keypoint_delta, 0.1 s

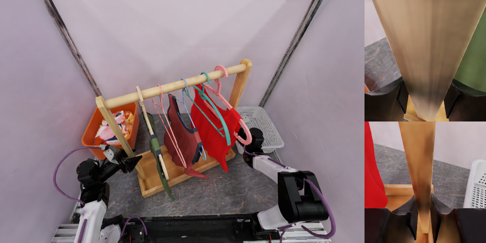R 237 654 528, -42 7 90, 91 0 42, 17. L -225 606 338, 68 1 74, 74 1 -68, 46. Camera 848, -1 75 66, 100 2 0

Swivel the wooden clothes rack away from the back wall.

R486504537493492492462493483 L507500472479499527487500505
